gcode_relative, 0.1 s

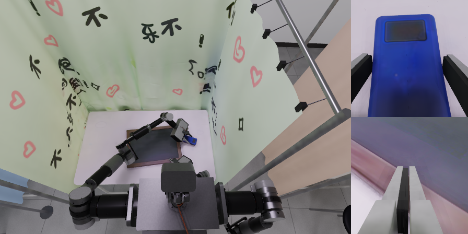R 352 25 31, 60 55 -58, 68 -74 0, 0. L 507 -122 47, -28 -64 -71, -92 39 0, 52. Camera -104 23 1408, 51 -3 -86, -3 -100 2

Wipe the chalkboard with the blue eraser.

T2 G91 G1 X0.3 Y1.1 Z-4.1 A0.1 B0.2 C0.1 S34.7
